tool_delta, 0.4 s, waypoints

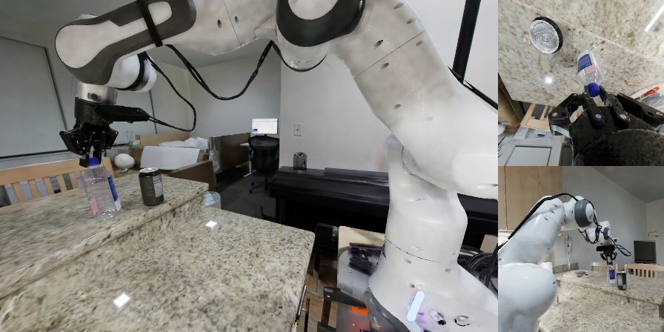R -444 99 494, -33 94 6, -16 1 -99, 31. Camera 271, 0 24 97, 100 2 0

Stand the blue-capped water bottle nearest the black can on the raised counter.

R502499493499500501557
